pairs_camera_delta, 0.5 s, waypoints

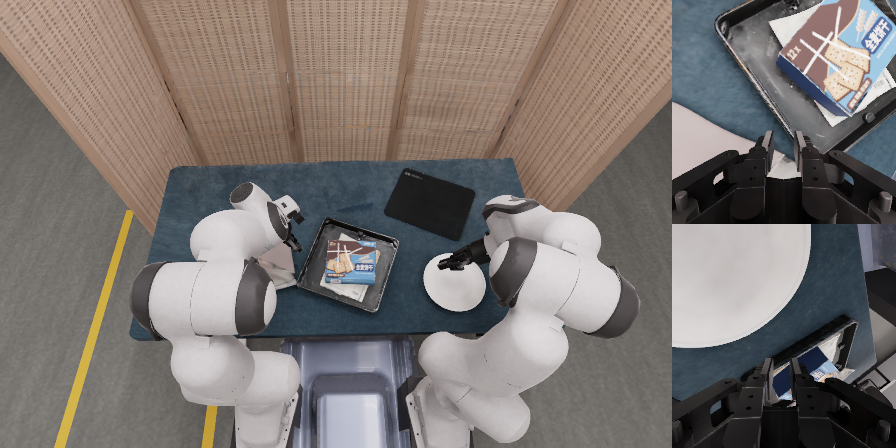R 347 128 1221, -70 35 62, -49 39 -78, 17. L -129 69 1236, 33 45 83, 56 61 -56, 20. Camera 1239, -1 -51 -86

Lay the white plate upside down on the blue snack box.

R: position x=+151 y=+32 z=-2 rotation rx=-31.0 ry=+3.3 rz=+34.7 grip=+12 | L: position x=-25 y=+4 z=-16 rotation rx=-11.6 ry=-26.0 rz=-20.9 grip=+9
